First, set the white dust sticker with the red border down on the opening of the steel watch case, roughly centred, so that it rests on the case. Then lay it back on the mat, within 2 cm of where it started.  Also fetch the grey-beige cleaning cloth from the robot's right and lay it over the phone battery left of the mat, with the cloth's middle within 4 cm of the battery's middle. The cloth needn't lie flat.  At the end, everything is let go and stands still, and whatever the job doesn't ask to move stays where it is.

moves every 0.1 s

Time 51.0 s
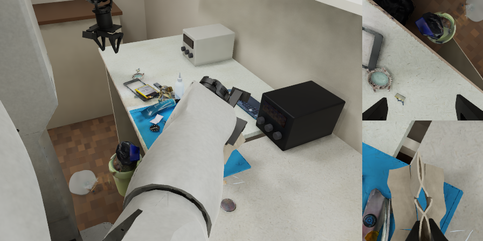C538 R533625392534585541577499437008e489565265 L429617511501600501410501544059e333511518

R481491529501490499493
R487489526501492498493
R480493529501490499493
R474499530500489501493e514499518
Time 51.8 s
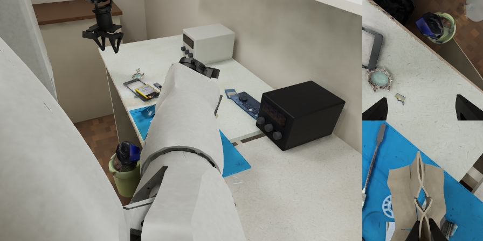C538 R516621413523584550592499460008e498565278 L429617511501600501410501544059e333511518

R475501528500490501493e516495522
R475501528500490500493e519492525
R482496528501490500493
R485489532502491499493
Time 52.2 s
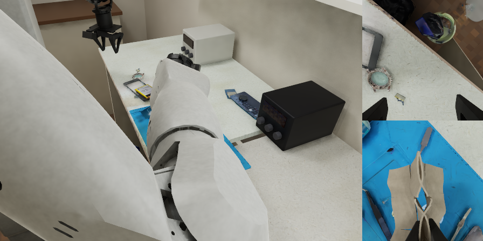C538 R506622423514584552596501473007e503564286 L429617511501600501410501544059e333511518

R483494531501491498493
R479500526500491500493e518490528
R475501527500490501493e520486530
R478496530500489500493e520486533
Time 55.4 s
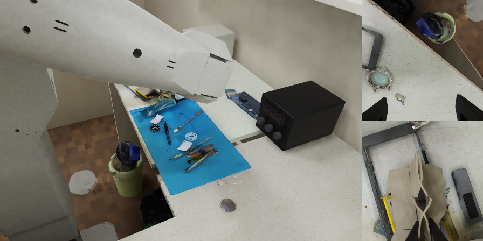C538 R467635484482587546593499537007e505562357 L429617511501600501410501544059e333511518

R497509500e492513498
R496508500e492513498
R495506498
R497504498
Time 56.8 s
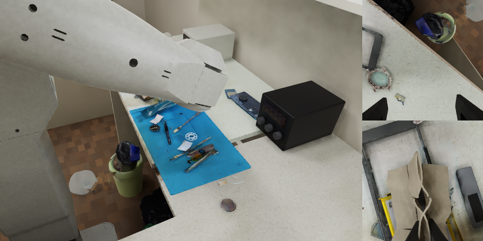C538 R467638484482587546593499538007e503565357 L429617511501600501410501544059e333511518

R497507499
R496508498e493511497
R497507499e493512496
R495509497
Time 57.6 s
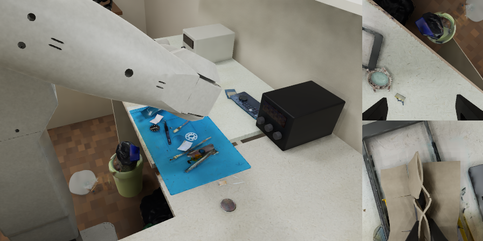C538 R465642484481586546592500538007e500569356 L429617511501600501410501544059e333511518

R501510499e493510497
R500500500
R500500500500500500493
hold
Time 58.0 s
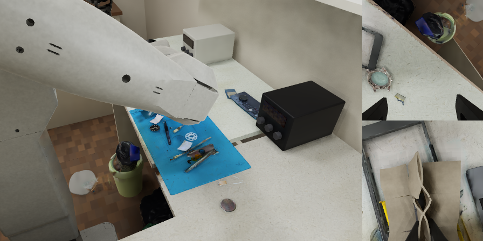C538 R465642484481586547592500538007e499570355 L429617511501600501410501544059e333511518

hold
R500502499500500500514
R500503499500500500511
R500503499500500500527
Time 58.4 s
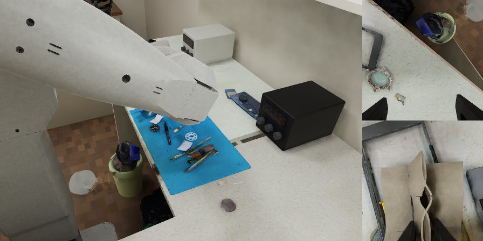C538 R465642484481586547592500538021e499570355 L429617511501600501410501544059e333511518

R501503499500500500519
R501502499500500500531
R501502499499500499522
R500502499499500499512
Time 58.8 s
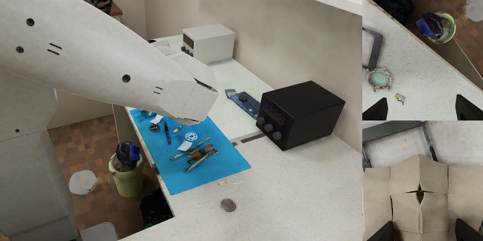C538 R465642485480586548592500538054e499570355 L429617511501600501410501544059e333511518

R500503498
R501502498
R501502499
hold
R500496499
R500491499
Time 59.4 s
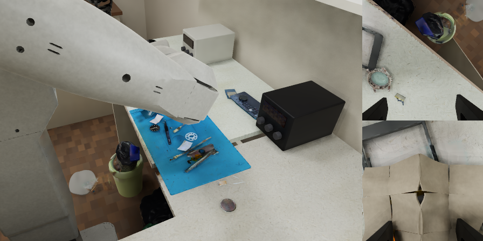C538 R465642484481587546592500539054e499570356 L429617511501600501410501544059e333511518

R499478500
R501468502
R504460499
R509457495
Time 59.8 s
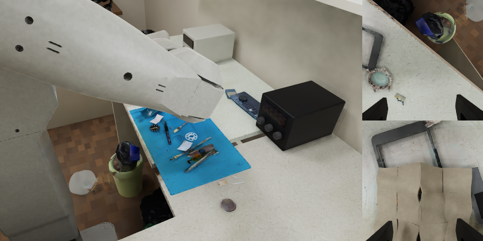C538 R464632482481587545592500539054e502568353 L429617511501600501410501544059e333511518

R510463484
R513469478
R512478481
R510486487e514484486
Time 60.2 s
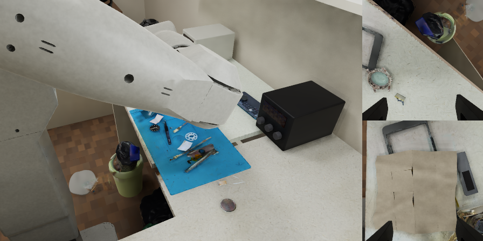C538 R468624474481587545592500538054e507564346 L429617511501600501410501544059e333511518

R506489492e513484492
R505488496
R503487498
R502491497
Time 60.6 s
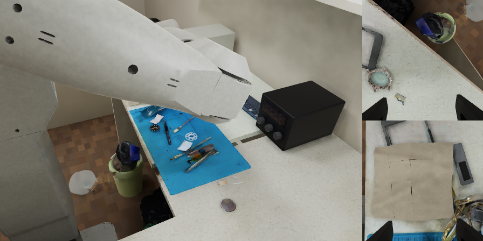C538 R470622471482587545592499539054e510560344 L429617511501600501410501544059e333511518

R503491496e508488494
R504490497e509486495
R504489500
R503491503
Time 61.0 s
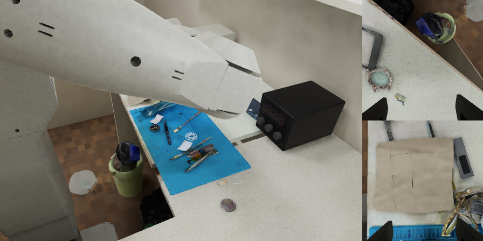C538 R471621469481588544592500539054e512557342 L429617511501600501410501544059e333511518

R500494503
R499494504
R499494504
R499494504
R499495503
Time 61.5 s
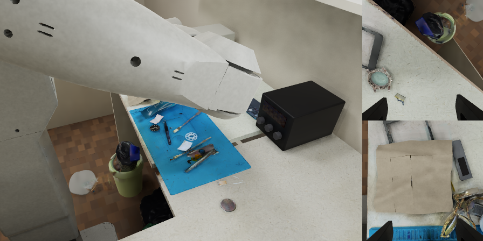C538 R471621470481587545592500539054e512557342 L429617511501600501410501544059e333511518

R500497501
R500498501
hold
hold
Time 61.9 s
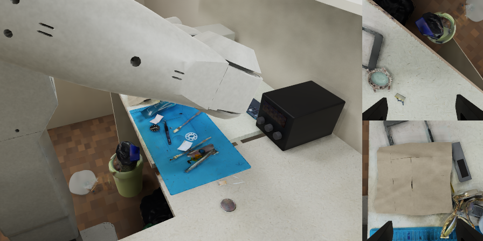C538 R471620470481587546592500539054e512557342 L429617511501600501410501544059e333511518

hold
hold
hold
hold
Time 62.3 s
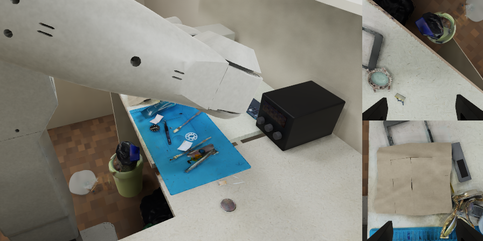C538 R471620470481587546592500539054e512557342 L429617511501600501410501544059e333511518

hold
hold
hold
hold
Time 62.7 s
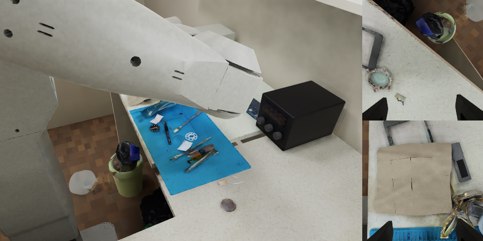C538 R471620470481587546592500539054e512557342 L429617511501600501410501544059e333511518

done
